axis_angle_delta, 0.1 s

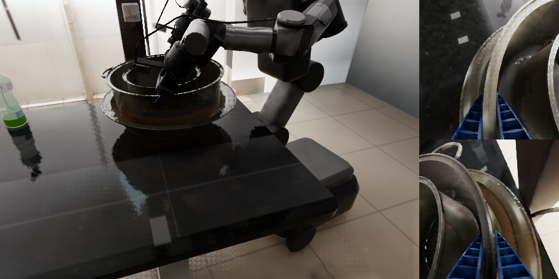R 413 -295 209, 64 0 -77, -38 -87 -32, 16. L 601 101 200, 44 -39 -81, -45 -88 18, 17. Camera 857 947 613, -41 -73 -54, -88 48 1

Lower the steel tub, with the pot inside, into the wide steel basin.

right position: -0.4 -0.3 -2.0; rotation: -0.31 0.88 -0.36 1.1; gripper: 0.0
left position: 0.0 -0.6 -1.2; rotation: 0.02 -0.63 -0.77 0.9; gripper: 0.0
